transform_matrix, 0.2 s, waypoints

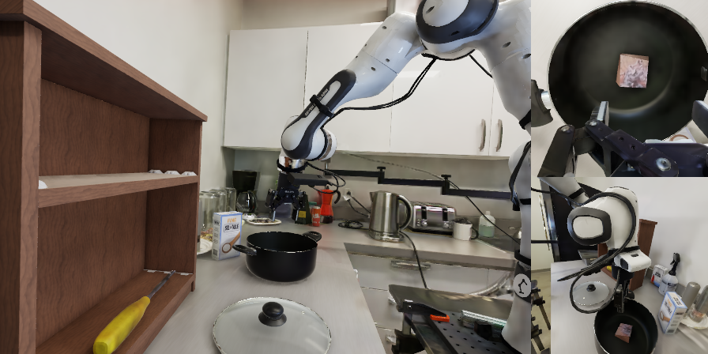R 524 -320 176, 9 -8 -99, 74 67 1, 87. Camera 424 530 354, 19 -98 -4, -98 -20 5
matrix: -0.664 0.742 0.089 0.524 0.738 0.670 -0.081 -0.320 -0.120 0.012 -0.993 0.176; gripper: 0.087

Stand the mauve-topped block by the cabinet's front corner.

matrix: -0.655 0.750 0.091 0.535 0.743 0.661 -0.104 -0.334 -0.138 0.000 -0.990 0.169
